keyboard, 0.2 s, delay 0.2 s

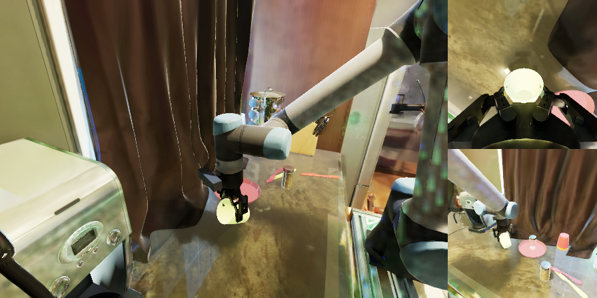R 28 437 548, 6 100 4, -52 0 85, 69. Camera 504, 0 39 92, 100 -1 0

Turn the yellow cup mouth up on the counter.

> d2 r3 w2 k4 j7 x40
